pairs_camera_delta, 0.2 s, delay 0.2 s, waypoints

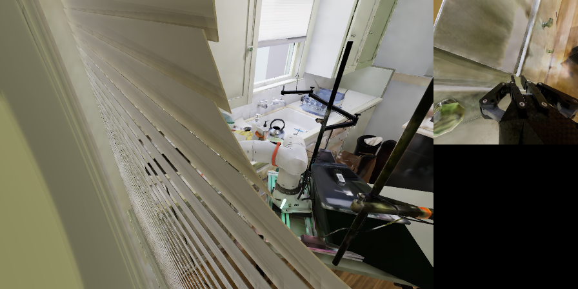R 131 532 1588, -10 7 99, 65 76 1, 23. Camera 938, 0 -83 -56

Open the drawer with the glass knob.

position x=+5 y=+11 z=+19 rotation rx=-0.7 ry=+0.4 rz=+0.2 grip=+1
